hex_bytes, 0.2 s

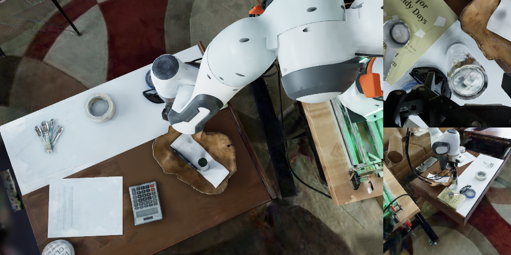R -56 1109 310, 3 100 0, -36 1 -93, 88. Camera 1271, 0 98 20, 100 0 0

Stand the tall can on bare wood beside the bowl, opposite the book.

8028088277F67FD809000
